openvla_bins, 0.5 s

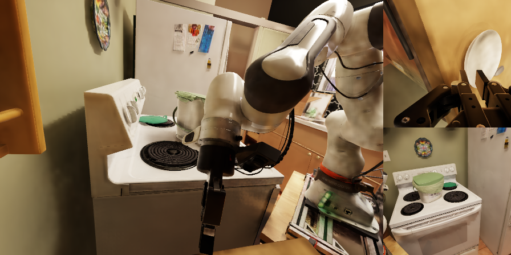R 26 194 263, -17 91 -38, -2 -39 -92, 17. Camera 305, 13 -94 -30

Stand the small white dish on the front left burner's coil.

126 137 124 128 128 128 48
